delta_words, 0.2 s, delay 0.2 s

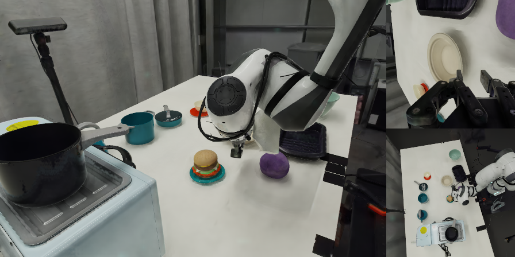R 129 371 634, 24 66 71, -18 75 -64, 36. Camera 441, -2 46 89, 100 4 0

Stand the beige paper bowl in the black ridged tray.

R left 11 up 3 away 9 tipaway 3 cw 1 tipleft 1 close 1
